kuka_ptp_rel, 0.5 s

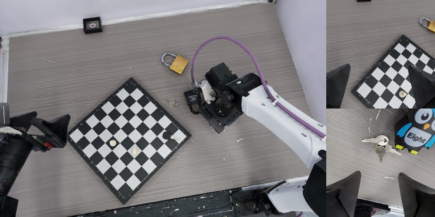R joints 18 100 67 -57 -1 -12, 260 -223 53, 0 1 -100, 51 -86 -1, 59. L joints 2 52 44 -12 20 -4, 317 257 246, 90 -30 -32, -26 -95 17, 87. Camera 152 0 755, 26 -4 -96, -16 -99 0

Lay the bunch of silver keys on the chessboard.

R: PTP_REL {A1 0.04, A2 0.03, A3 0.00, A4 0.05, A5 -0.04, A6 -0.22}
R: GRIP(58.2)
